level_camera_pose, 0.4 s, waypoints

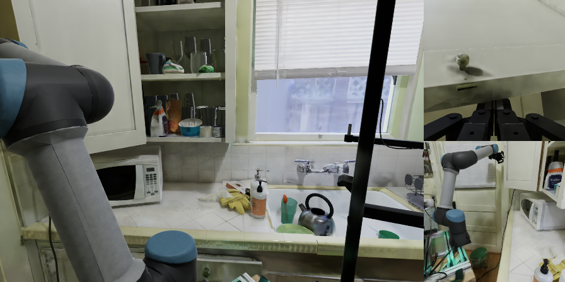R -645 -33 770, 36 38 85, -15 92 -35, 1. Camera 573, 0 22 98, 100 2 0
R339492443536538585485592465001

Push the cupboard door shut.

R345492435534538586486592465000
